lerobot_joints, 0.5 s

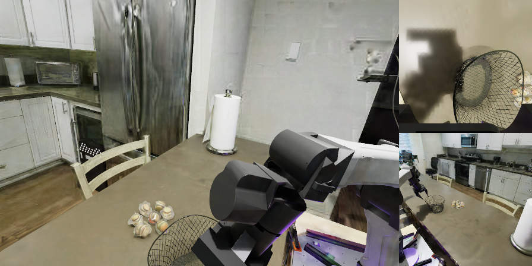R joints 46 112 121 -81 13 -38, 319 238 152, 38 7 -92, 92 -16 36, 46. Camera 254 533 499, 43 -83 -35, -88 -48 7
{"j1.pos": 46.1, "j2.pos": 112.2, "j3.pos": 121.4, "j4.pos": -80.7, "j5.pos": 13.0, "j6.pos": -37.8, "grip.pos": 62}

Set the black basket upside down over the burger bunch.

{"j1.pos": 46.5, "j2.pos": 112.5, "j3.pos": 121.3, "j4.pos": -83.1, "j5.pos": 13.9, "j6.pos": -37.9, "grip.pos": 64}
